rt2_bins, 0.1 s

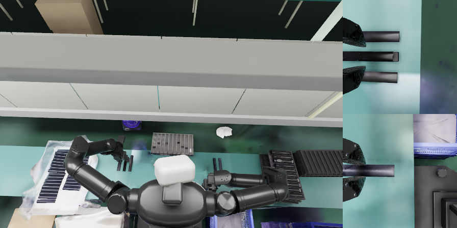R 144 -247 58, 0 0 -100, 1 100 0, 19. L 321 372 45, 0 0 -100, 0 -100 0, 34. Camera -83 7 1436, 52 1 -85, 3 -100 1

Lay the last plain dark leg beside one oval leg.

0 128 128 128 128 128 128 234 129 128 128 128 127 128 160
